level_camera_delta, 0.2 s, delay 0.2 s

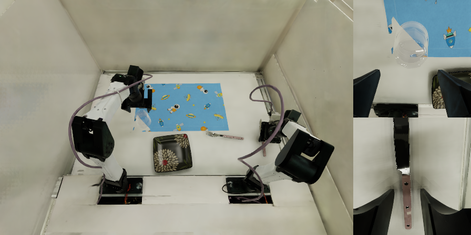R 488 835 346, 6 93 36, 99 0 -15, 41. L -191 707 461, -2 96 29, 100 1 2, 94. Camera 853, 0 86 50, 100 0 0

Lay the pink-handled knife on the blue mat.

R501500503501500500501 L502490494499500499501
